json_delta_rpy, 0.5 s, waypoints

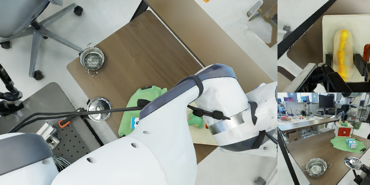R 728 -180 121, 0 -1 -100, -77 64 -1, 48. Camera 454 -92 832, 14 21 -97, 82 -57 0

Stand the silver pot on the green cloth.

{"arm": {"position": {"x": -5.5, "y": 11.1, "z": 47.5}, "rotation": {"roll": 0.5, "pitch": 0.7, "yaw": 0.4}}}
